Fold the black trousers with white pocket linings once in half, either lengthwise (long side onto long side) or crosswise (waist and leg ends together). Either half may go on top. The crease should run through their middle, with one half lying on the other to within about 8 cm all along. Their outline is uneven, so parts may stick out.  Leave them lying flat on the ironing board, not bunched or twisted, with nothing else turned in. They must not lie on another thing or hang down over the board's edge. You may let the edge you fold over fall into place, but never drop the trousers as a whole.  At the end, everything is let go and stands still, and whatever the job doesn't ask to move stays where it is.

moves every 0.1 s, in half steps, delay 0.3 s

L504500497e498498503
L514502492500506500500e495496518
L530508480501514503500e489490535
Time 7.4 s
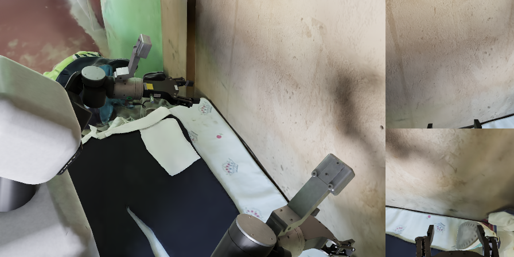C546 R561667355566559547558500419070e493623247 L501695477595525520521498402071e394722413

L541518477500518504500e484484553
L548526472498522508500e478474568
L547540469496524511500e475466580
L542556473496522516500e473456586
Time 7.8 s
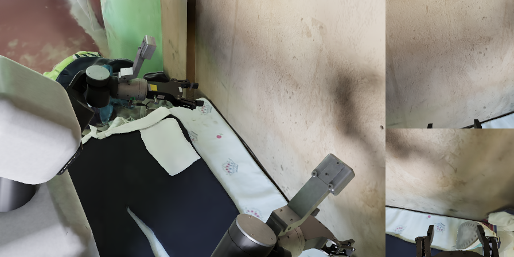C546 R561667355566559547558500419070e493623247 L507696474596526512513497401071e391719419

L530576483494518522500e471444589
L515592497491514527500e471432592
L496606519491508532500e473422588
L474614545494500536500e474412584
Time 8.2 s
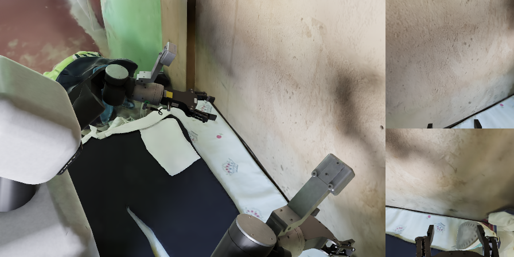C546 R561667355566559547558500419070e493623247 L516707468594535496498493400071e386711435

L450616573495492538500e476404576
L426610598498482540500e478398568
L406598622501476539500e480396555
L390580633503472539500e483398546
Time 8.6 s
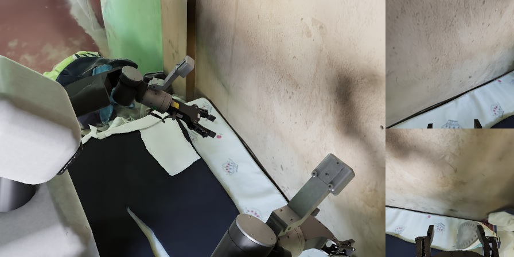C546 R561667355566559547558500419070e493623247 L512728475583555491500484401071e381694451

L379558645507466536500e487402536
L378534643510468531500e490410526
L384516632511470525500e492420518
L397502614510472519500e494434510
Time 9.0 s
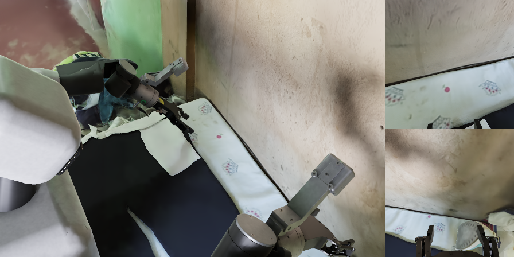C546 R561667355566559547558500419070e493623247 L491745500566575507524487404071e377674461

L418496585508480514500e496452507
L451494550507488508500e498472503
L479498520503494504500e499488502
L494500503
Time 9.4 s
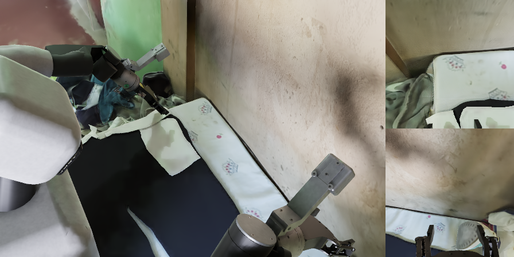C546 R561667355566559547558500419070e493623247 L471747523552582523543498410071e376661464

L498498503
L498498503
hold
hold
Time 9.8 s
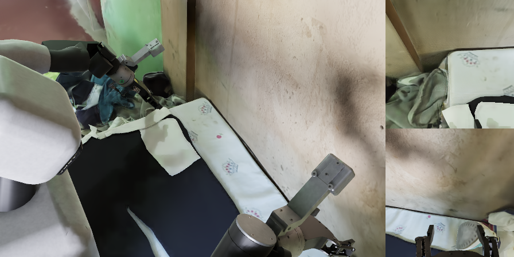C546 R561667355566559547558500419070e493623247 L468747525550583525545499411071e376659464

L501502507502500497489
L503506511504500493489
L500510509504500493494
L499512506504502493500
L500512509505502491500
L501510507502500492500
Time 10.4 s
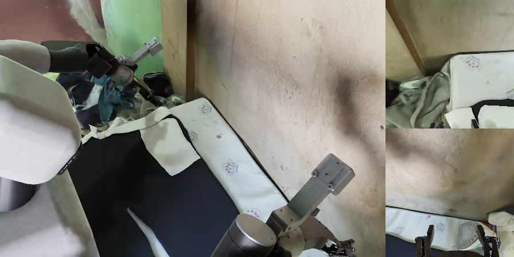C546 R561667355566559547558500419070e493623247 L469747528554580527545500411061e376659464

L500512504501500494500
L502510508505500491500
L499512506504500493500
L499512506501500494500
